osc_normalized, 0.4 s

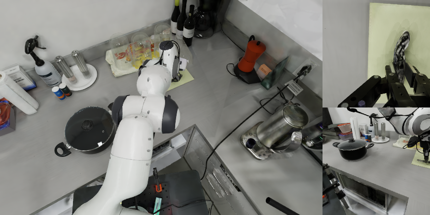R 755 -311 27, 15 -20 -97, 92 38 6, 21. Camera 21 -120 971, 49 -7 -87, -15 -99 -1

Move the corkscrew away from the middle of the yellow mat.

[-0.277, -0.069, 0.012, 0.000, 0.000, 0.000, 1.00]
